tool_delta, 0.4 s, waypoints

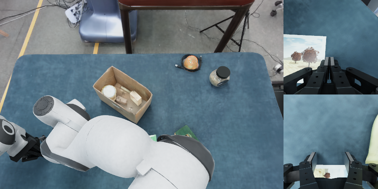R -305 843 182, 0 100 0, 76 0 -65, 46. L -433 837 66, 35 89 -29, -62 -1 -78, 1. Camera 866, 0 92 39, 100 0 0

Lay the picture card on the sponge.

R500498506500500501499 L499500503500500500499
